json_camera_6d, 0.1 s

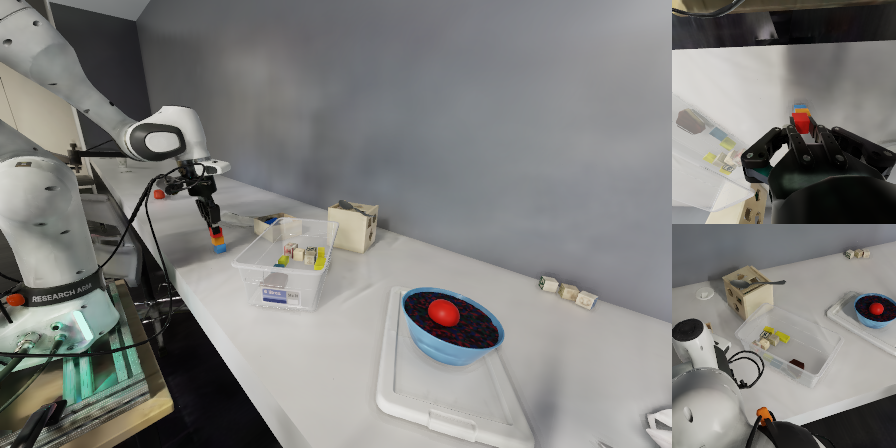R -379 15 795, 8 92 39, -68 -24 69, 29. Camera 370, 5 -95 -32
{"arm": {"position": [-0.379, 0.015, 0.795], "rotation": [-0.726, 0.319, -0.609, -0.684, -0.236, 0.691], "gripper": 0.029}}

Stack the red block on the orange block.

{"arm": {"position": [-0.379, 0.006, 0.806], "rotation": [-0.715, 0.328, -0.617, -0.696, -0.261, 0.669], "gripper": 0.000}}
